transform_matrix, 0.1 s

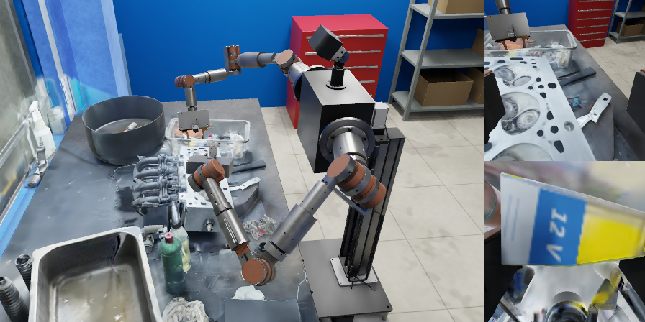R 472 -365 82, -6 43 -90, 99 14 0, 60. L 389 87 282, -26 -91 -32, -96 27 1, 72. Camera 426 1314 1107, -8 -82 -56, -99 10 0
right matrix: -0.130 0.990 -0.057 0.472 0.892 0.142 0.428 -0.365 0.432 0.004 -0.902 0.082; gripper: 0.060
left matrix: -0.072 -0.964 -0.258 0.389 -0.309 0.267 -0.913 0.087 0.948 0.014 -0.317 0.282; gripper: 0.072

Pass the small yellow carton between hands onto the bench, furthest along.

right gripper: 0.056
left matrix: -0.078 -0.966 -0.247 0.404 -0.327 0.259 -0.909 0.055 0.942 0.010 -0.336 0.287
